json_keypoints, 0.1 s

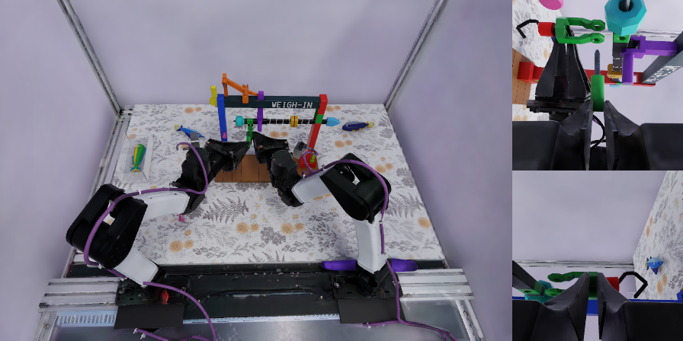R 445 1 171, 99 16 1, 1 0 -100, 10. L 367 44 216, 85 -53 -8, 6 -5 100, 12. Camera -199 42 899, 57 -4 -82, -3 -100 2
{"right": {"points": [326.9, -18.2, 169.9, 445.3, 0.7, 186.1, 445.6, 0.8, 156.3]}, "left": {"points": [265.1, 106.7, 225.1, 367.7, 42.8, 231.5, 365.7, 44.3, 199.6]}}

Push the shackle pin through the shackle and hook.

{"right": {"points": [326.9, -18.1, 169.9, 445.3, 0.7, 181.3, 445.5, 0.8, 161.3]}, "left": {"points": [266.5, 104.6, 236.4, 367.5, 39.8, 245.7, 367.5, 39.9, 225.7]}}
